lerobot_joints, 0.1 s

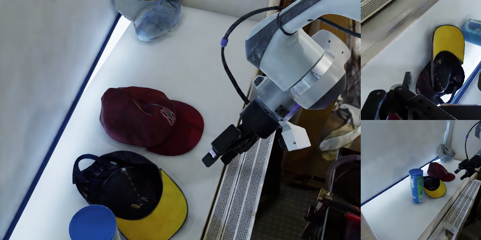R joints 10 5 -29 -151 86 137 -68, 458 -40 124, 47 54 -70, 27 67 69, 88. Camera 349 439 848, 24 -60 -77, -93 -37 0
{"j1.pos": 9.7, "j2.pos": 4.6, "j3.pos": -28.8, "j4.pos": -150.6, "j5.pos": 86.4, "j6.pos": 136.9, "j7.pos": -68.1, "grip.pos": 100}

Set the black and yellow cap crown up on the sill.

{"j1.pos": 10.4, "j2.pos": 10.4, "j3.pos": -27.6, "j4.pos": -147.4, "j5.pos": 92.4, "j6.pos": 134.9, "j7.pos": -72.1, "grip.pos": 100}
